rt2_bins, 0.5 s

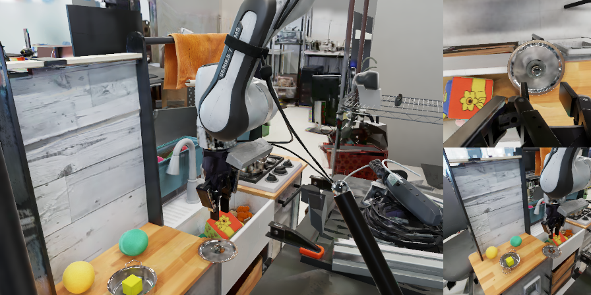R 524 62 222, -3 -1 -100, 2 100 -1, 41. Camera 119 684 638, 51 -80 -32, -84 -54 0

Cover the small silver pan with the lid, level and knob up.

0 128 128 128 129 129 128 138
